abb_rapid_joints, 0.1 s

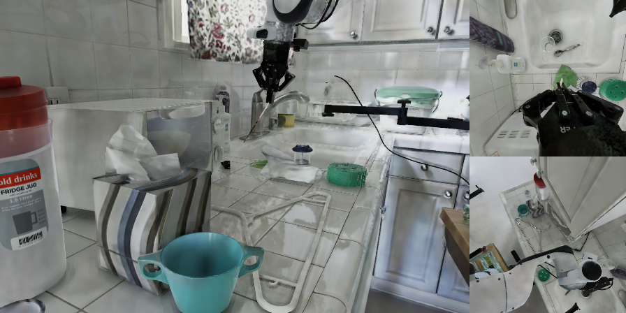R joints -33 19 5 -102 -9 131 -100, 597 -346 202, 11 -17 -98, -96 22 -15, 3. Camera 405 610 257, 29 -93 -24, -95 -31 2
MoveAbsJ [-32.9,19.4,4.8,-101.5,-8.9,131.3,-99.9], vmax, fine, tool0;
g_MoveTo 3.1;

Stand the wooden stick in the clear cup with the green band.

MoveAbsJ [-32.4,25.3,3.5,-94.6,-11.3,130.4,-98.7], vmax, fine, tool0;
g_MoveTo 0.2;
